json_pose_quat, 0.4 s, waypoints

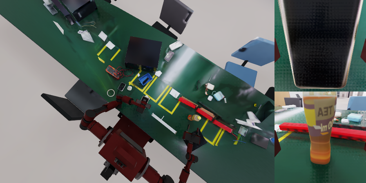R 556 -440 133, 93 34 -13, 34 -94 -1, 92. L 426 121 63, 4 2 -100, 24 -97 -1, 92. Camera 288 94 1472, 15 12 -98, 62 -79 0
{"right": {"position": [0.556, -0.440, 0.133], "rotation": [0.117, -0.742, -0.128, -0.647], "gripper": 0.092}, "left": {"position": [0.426, 0.121, 0.063], "rotation": [0.006, -0.992, -0.123, -0.023], "gripper": 0.092}}

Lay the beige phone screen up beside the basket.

{"right": {"rotation": [0.118, -0.743, -0.128, -0.647]}, "left": {"position": [0.428, 0.120, 0.045], "rotation": [0.006, -0.992, -0.122, -0.024]}}
